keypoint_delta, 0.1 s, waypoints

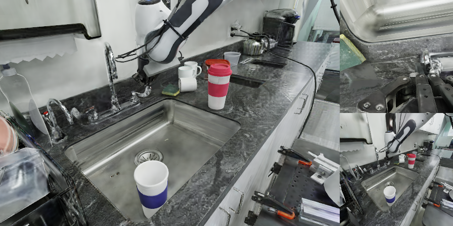R -107 313 779, -13 93 34, -80 10 -59, 0. Camera 405, -1 49 87, 100 2 0

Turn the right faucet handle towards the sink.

R511496493504502499497502494
